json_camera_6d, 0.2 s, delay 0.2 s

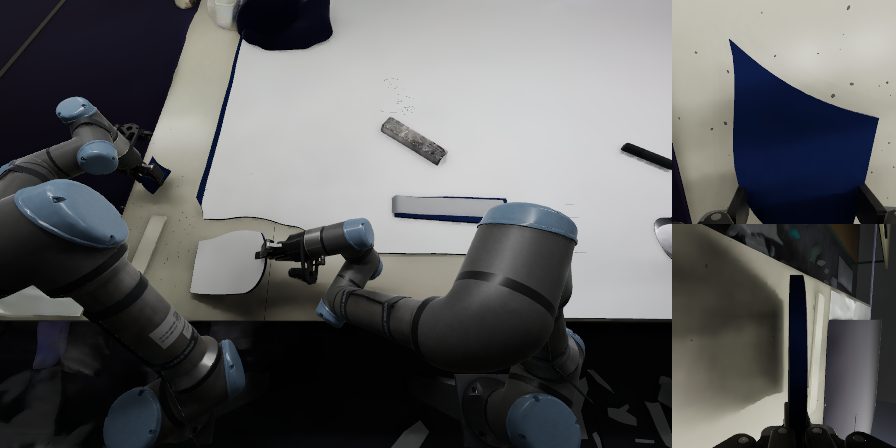R -210 88 786, -88 21 41, -47 -35 -81, 5. L -630 -145 969, 1 43 90, 98 15 -9, 73. Camera 875, -1 -42 -91
{"right": {"position": [-0.210, 0.088, 0.786], "rotation": [0.028, 0.911, -0.412, -0.465, -0.353, -0.812], "gripper": 0.005}, "left": {"position": [-0.630, -0.145, 0.969], "rotation": [0.173, -0.891, 0.420, 0.985, 0.151, -0.085], "gripper": 0.073}}

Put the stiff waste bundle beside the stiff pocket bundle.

{"right": {"position": [-0.209, 0.092, 0.795], "rotation": [0.028, 0.909, -0.416, -0.461, -0.357, -0.812], "gripper": 0.000}, "left": {"position": [-0.631, -0.146, 0.966], "rotation": [0.172, -0.893, 0.416, 0.985, 0.152, -0.082], "gripper": 0.033}}
